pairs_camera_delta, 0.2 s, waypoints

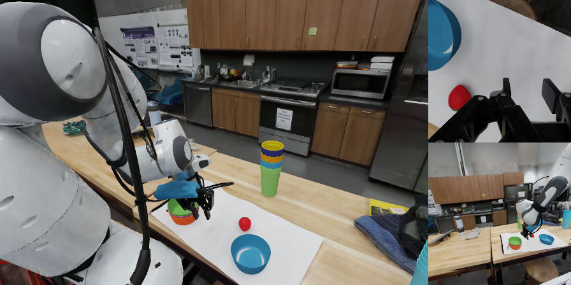R -40 245 766, 30 90 33, -89 14 43, 42. Camera 647, -4 -90 -43

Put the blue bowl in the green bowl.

position x=+37 y=+9 z=-30 rotation rx=+0.5 ry=+4.2 rz=+2.5 grip=+1
